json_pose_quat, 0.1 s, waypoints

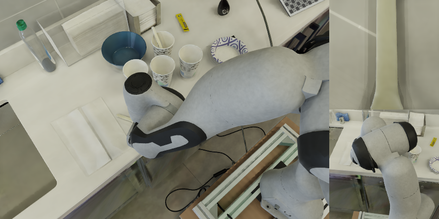R 456 236 15, 1 -2 -100, 46 -89 2, 58. Camera 173 396 780, 34 -29 -89, -64 -77 1
{"arm": {"position": [0.456, 0.236, 0.015], "rotation": [0.009, 0.971, 0.239, 0.002], "gripper": 0.058}}

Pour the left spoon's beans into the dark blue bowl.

{"arm": {"position": [0.452, 0.233, 0.014], "rotation": [0.001, 0.972, 0.235, 0.000]}}
